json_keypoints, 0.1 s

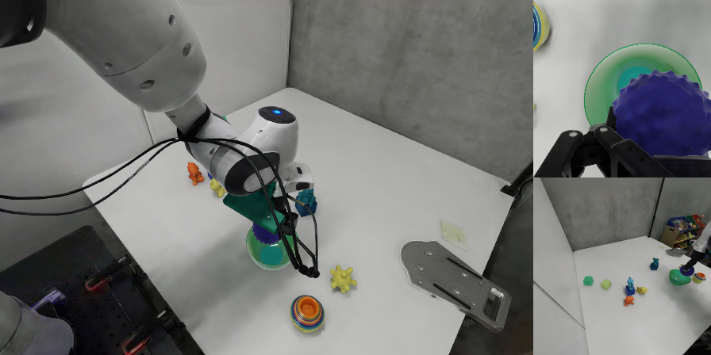R 518 -114 155, -1 2 -100, -14 99 2, 76. Camera 195 -399 750, 53 49 -69, 69 -72 2
{"arm": {"points": [519.2, -116.1, 274.8, 524.3, -161.7, 154.0, 510.7, -66.7, 155.7]}}

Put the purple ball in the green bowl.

{"arm": {"points": [531.7, -119.4, 267.9, 535.3, -147.0, 147.9, 527.6, -91.6, 147.9]}}
